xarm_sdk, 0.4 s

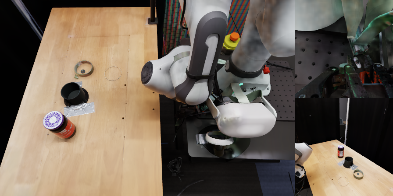R 112 109 23, -71 -10 -69, -16 99 2, 25. Camera 326 463 725, 4 -45 -89, -100 -7 -1
arm.set_servo_cartesian([111.8, 108.8, 22.5, 178.4, -46.2, -169.8])
arm.set_gripper_position(244)

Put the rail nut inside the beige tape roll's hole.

arm.set_servo_cartesian([105.8, 110.4, 10.1, 178.2, -46.0, -169.7])
arm.set_gripper_position(251)
